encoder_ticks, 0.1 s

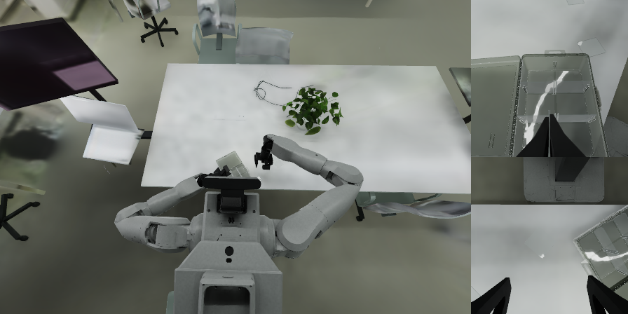R joints -69 -54 91 106 -1 39 84, 424 -164 171, -40 10 -91, 1 99 10, 67. L joints 8 55 -51 -123 35 29 5, 382 45 117, 40 -69 -60, -87 -50 0, 1. Camera 1 -17 1339, 38 2 -92, 3 -100 -1
1267,1432,3085,3259,2031,2492,3008,67,2134,2673,1467,643,2444,2376,2100,1

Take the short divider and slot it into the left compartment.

1267,1432,3085,3259,2031,2492,3008,68,2130,2663,1460,648,2437,2375,2090,0
